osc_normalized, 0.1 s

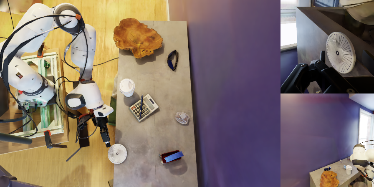R 328 -359 48, 10 -84 -53, -7 53 -85, 66. Camera 475 -472 1192, 6 29 -95, 98 -18 0

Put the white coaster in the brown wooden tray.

[0.002, -0.041, -0.059, 0.000, 0.000, 0.000, -0.49]
